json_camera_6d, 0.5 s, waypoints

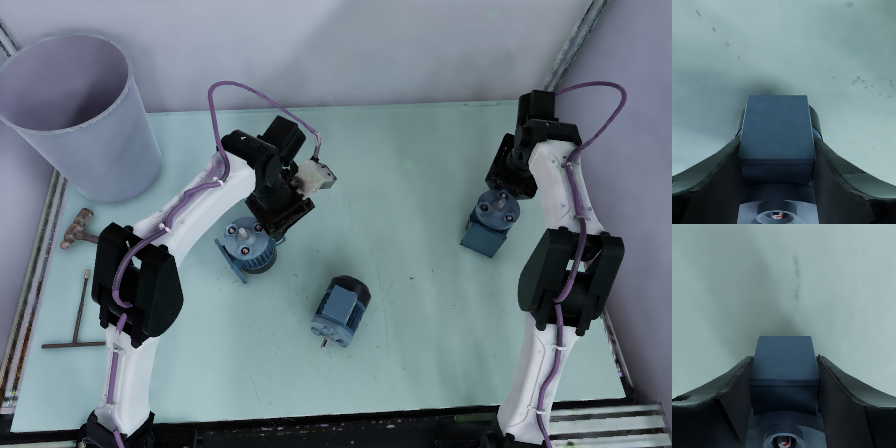R 350 -73 1000, 16 12 98, 89 40 -19, 44. L -122 4 941, 16 36 92, 57 73 -38, 44. Camera 926, 2 -47 -88
{"right": {"position": [0.350, -0.073, 1.000], "rotation": [0.419, -0.907, 0.043, 0.894, 0.403, -0.194], "gripper": 0.044}, "left": {"position": [-0.122, 0.004, 0.941], "rotation": [0.809, -0.582, 0.085, 0.565, 0.730, -0.384], "gripper": 0.044}}

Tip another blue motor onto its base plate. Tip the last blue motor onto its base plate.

{"right": {"position": [0.324, -0.078, 0.925], "rotation": [0.329, -0.859, -0.393, 0.892, 0.419, -0.170], "gripper": 0.039}, "left": {"position": [-0.142, -0.008, 0.904], "rotation": [0.715, -0.684, -0.146, 0.608, 0.711, -0.353], "gripper": 0.039}}
